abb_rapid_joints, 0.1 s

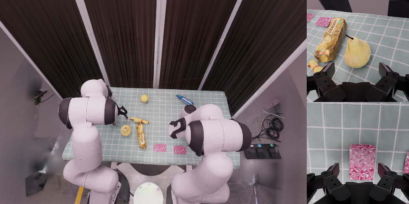R joints -1 11 6 -156 -5 167 49, 397 -209 34, 1 0 -100, -99 -10 -1, 75. L joints -10 24 20 -126 -32 106 143, 398 227 78, -49 -49 -72, -48 84 -25, 85. Camera -94 -30 1222, 51 3 -86, 10 -99 2
T_ROB_R: MoveAbsJ [-0.8,10.6,6.0,-155.9,-5.4,167.1,49.2], vmax, fine, tool0;
T_ROB_R: g_MoveTo 75.0;
T_ROB_L: MoveAbsJ [-9.8,24.3,19.9,-125.6,-32.0,105.6,143.0], vmax, fine, tool0;
T_ROB_L: g_MoveTo 85.0;

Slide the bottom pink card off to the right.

T_ROB_R: MoveAbsJ [-0.1,12.8,5.2,-155.8,-6.1,168.2,50.9], vmax, fine, tool0;
T_ROB_R: g_MoveTo 74.8;
T_ROB_L: MoveAbsJ [-10.3,24.7,18.5,-128.5,-33.7,109.2,143.7], vmax, fine, tool0;
